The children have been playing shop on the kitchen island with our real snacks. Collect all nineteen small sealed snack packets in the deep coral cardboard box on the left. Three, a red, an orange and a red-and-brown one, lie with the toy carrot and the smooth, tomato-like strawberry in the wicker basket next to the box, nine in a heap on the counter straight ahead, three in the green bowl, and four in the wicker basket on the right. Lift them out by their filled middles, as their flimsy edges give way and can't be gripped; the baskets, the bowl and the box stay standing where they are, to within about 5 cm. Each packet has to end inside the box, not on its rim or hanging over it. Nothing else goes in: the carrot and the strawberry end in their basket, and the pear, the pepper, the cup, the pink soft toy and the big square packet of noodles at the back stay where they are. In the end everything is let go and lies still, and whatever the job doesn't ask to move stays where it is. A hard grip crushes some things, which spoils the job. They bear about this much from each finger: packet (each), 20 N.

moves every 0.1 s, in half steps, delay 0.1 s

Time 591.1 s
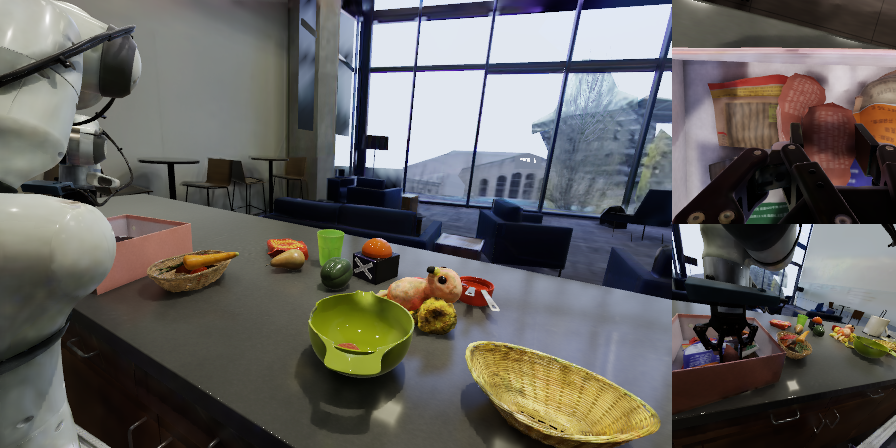C513 R326575460496599484405502532042e394466379

R494536513
R495532512
R497530513
R498530512
R498528512
R498528512
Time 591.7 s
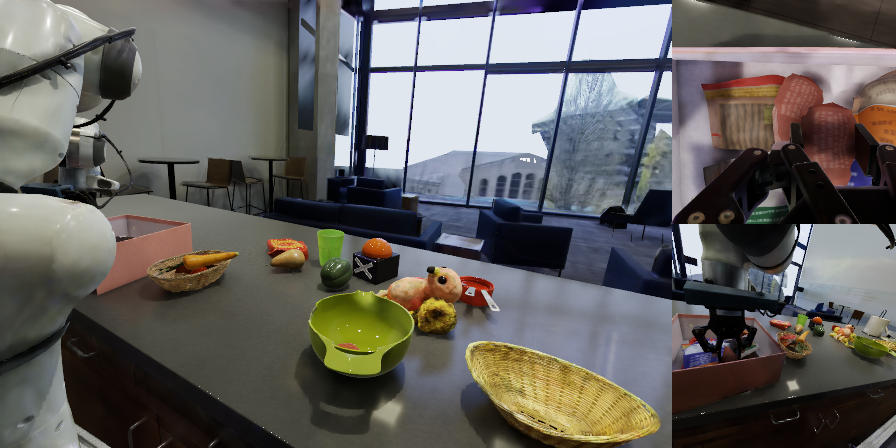C513 R326576460496599485405501532042e394466380

R498526512
R499524510
R502522510
R502520510
R504520508
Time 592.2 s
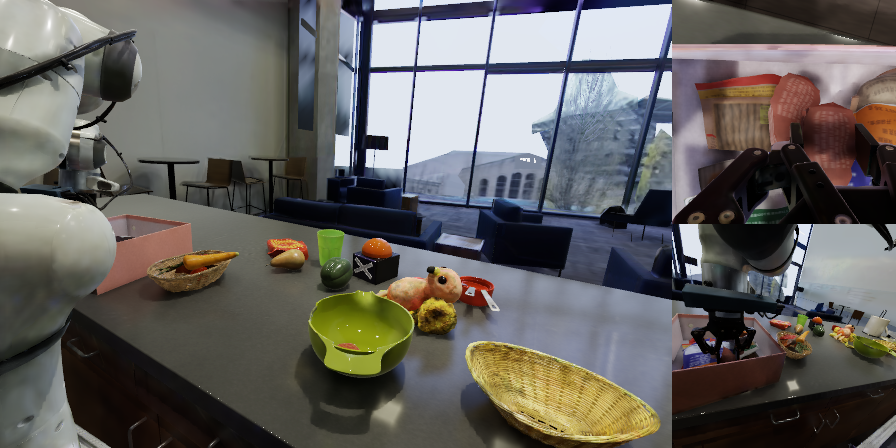C513 R325577461495599485405500532042e394467380

R504520508
R504518508499502502516
R504518508499502502516
R505508509499500502515
R504496508497500500506
R505466507
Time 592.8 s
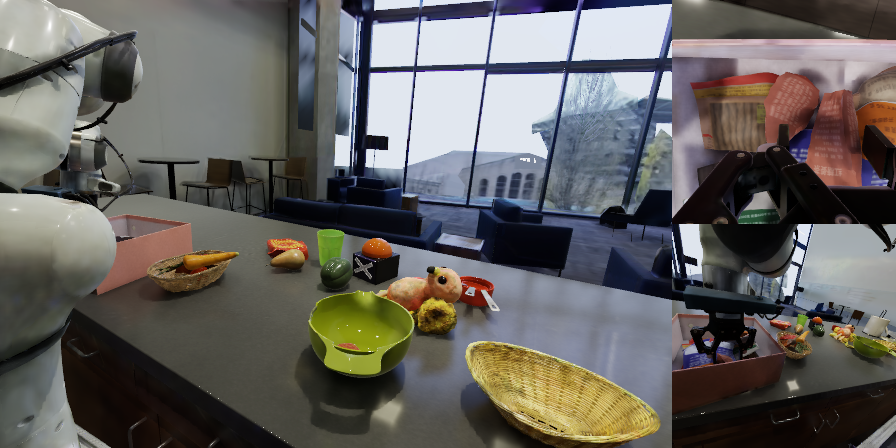C513 R325577461495599485406500533058e394467380

R507438504
R522400492496498502510
R538366480497498503510
R558372462497494503509
R572390448498490506500
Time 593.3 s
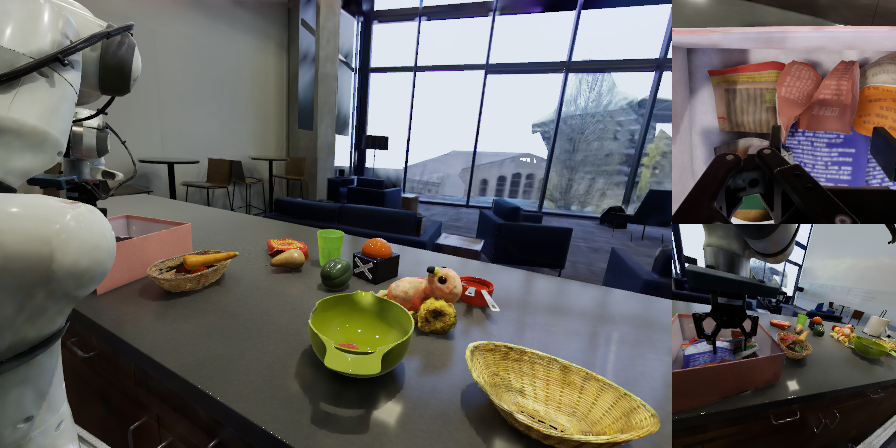C513 R330565464496599487406501534068e395463376

R582418436498488506500
R567450436496490505500
R572470430496490505500
R574482427496488505500
R583488426498486506500
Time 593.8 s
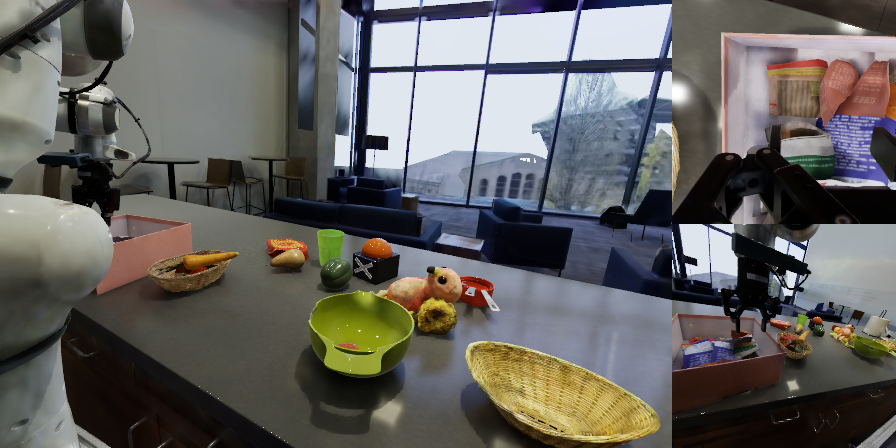C513 R343556458497599486404501529068e400455366

R570488436499490507500
R573488438502490507500
R575488438502490507500
R582490436505488507500
R568488444505490507500
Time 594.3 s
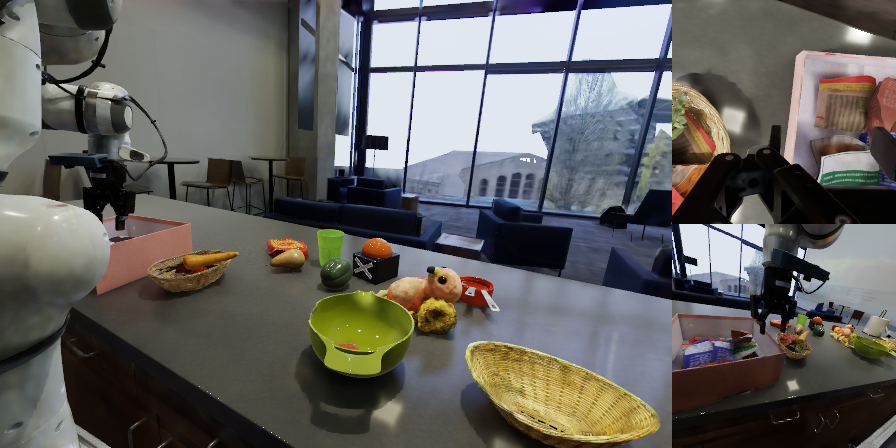C513 R357556450497599485403501524068e402450355

R570488441505490507500
R571490440505488507500
R578492438505488507500
R566492446505490507500
R568492444505490507500
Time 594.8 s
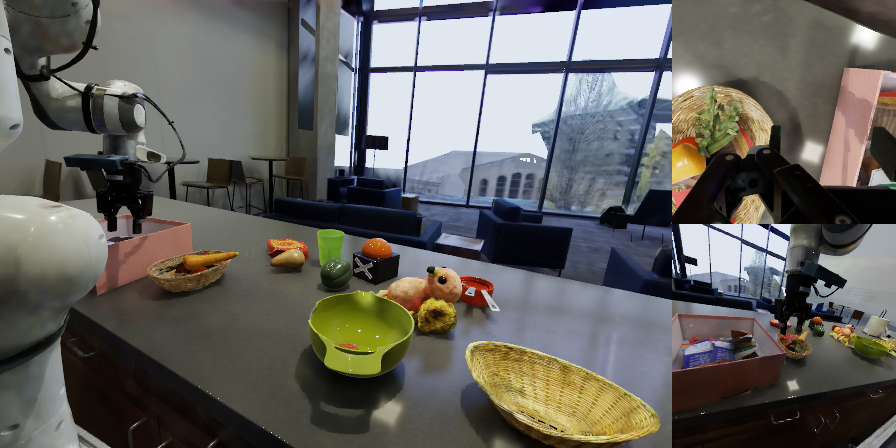C513 R372556443498599487402500519068e404446345

R569492443505490507500
R576492441505488507500
R564492449505490507500
R564492449505490507500
R568492447506490508500
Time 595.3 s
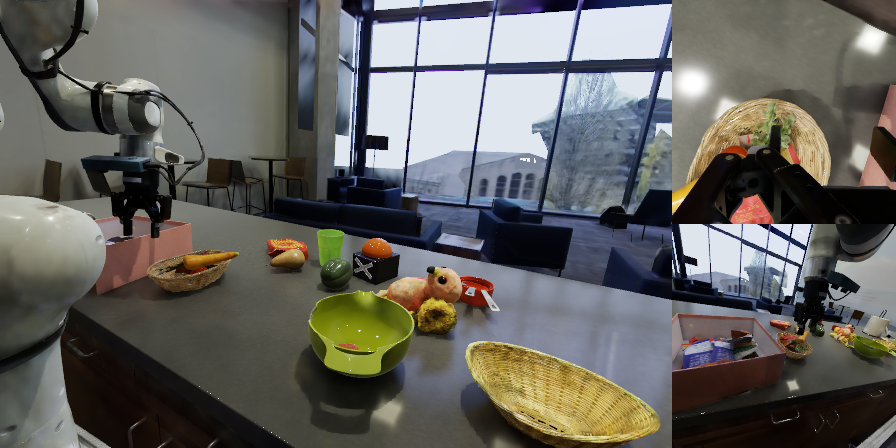C513 R386556436498599487401500514068e404444335

R575494445506488508500
R561494452506490508500
R562494451506490505500
R564494449506490505500
R572494445506488505500
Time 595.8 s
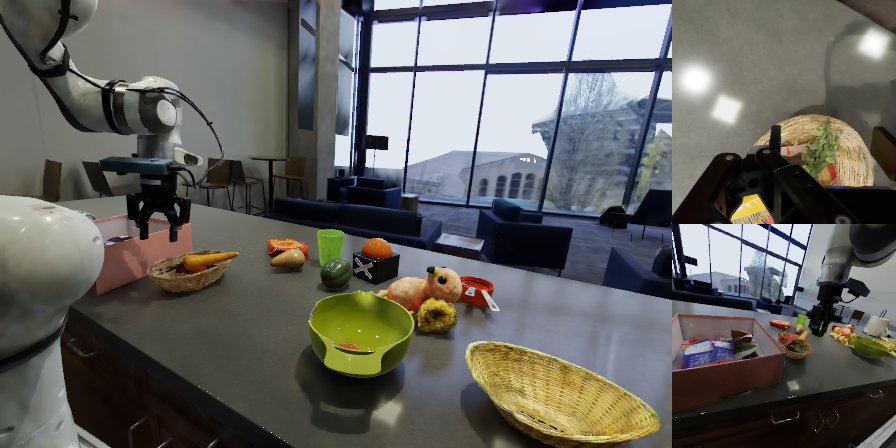C513 R399556430497599488400499510068e404444327

R561494455506490505500
R565494453506488505500
R568496453507488504500
R579496449507486504500
R567496457507488501500
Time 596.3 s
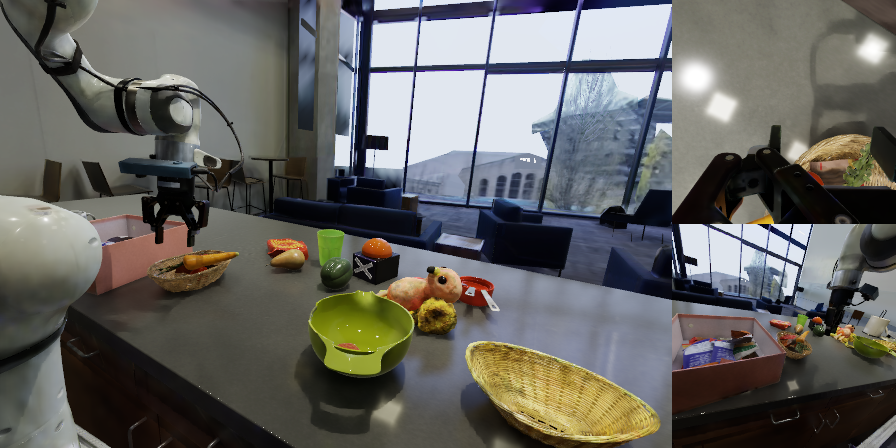C513 R413556423495599489400496505068e405444320

R571496455507488501500
R575496454508488499500
R584496450507486498500
R570496457507488498500
R571496455507488498500
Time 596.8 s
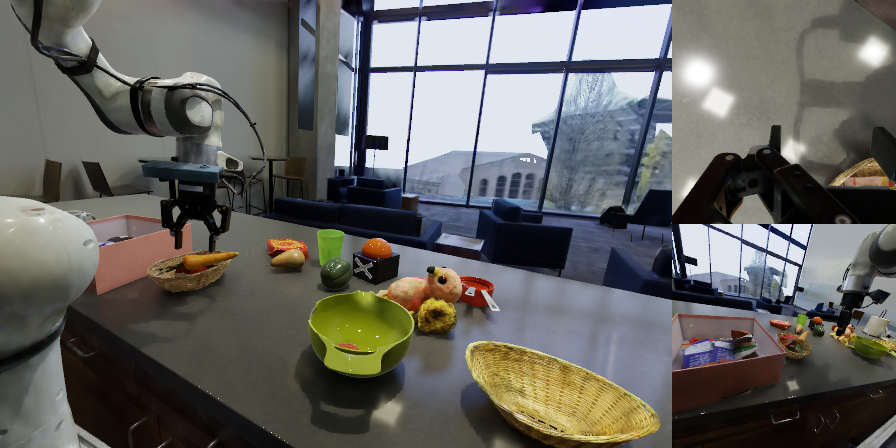C513 R427556416495599490400495500068e405444315

R574496455507486498500
R582496452506486500500
R569496458506488500500
R570496457506488500500
R573496457507486498500
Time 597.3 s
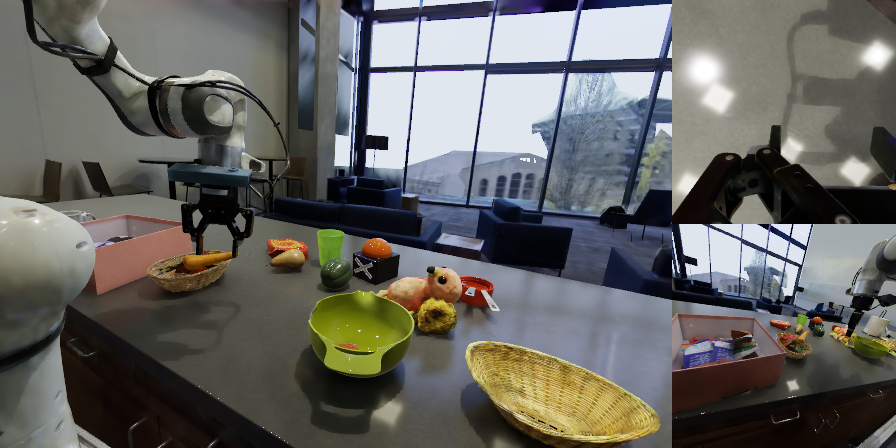C513 R440556409495599491400494495068e405445311

R581496453507484498500
R567496460507488498500
R569496458506488500500
R572496458506486500500
R580496455507486498500
